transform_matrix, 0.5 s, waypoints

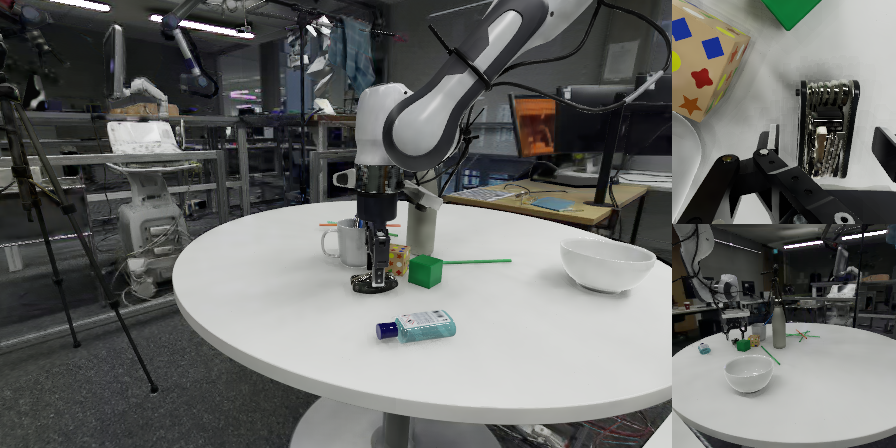R 579 213 30, 0 0 -100, -87 50 0, 72. Camera 80 622 305, 81 -52 -26, -54 -84 1
matrix: -0.501 -0.865 0.001 0.579 -0.865 0.501 -0.005 0.213 0.003 -0.004 -1.000 0.030; gripper: 0.072

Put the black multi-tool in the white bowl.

matrix: -0.501 -0.865 0.000 0.578 -0.865 0.501 -0.004 0.213 0.003 -0.002 -1.000 0.016; gripper: 0.029
